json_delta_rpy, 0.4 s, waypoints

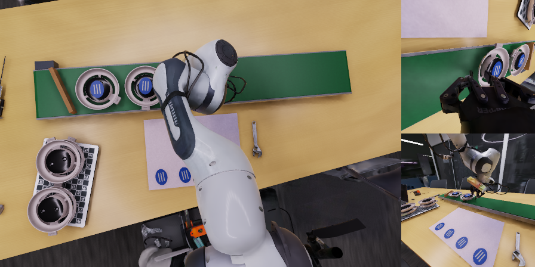R 680 200 82, 3 46 -89, 7 89 46, 40. Camera 459 171 893, 5 -10 -99, -8 -99 9

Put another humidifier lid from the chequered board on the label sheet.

{"arm": {"position": {"x": -25.2, "y": 0.5, "z": 55.2}, "rotation": {"roll": -0.1, "pitch": 0.0, "yaw": 0.4}}}
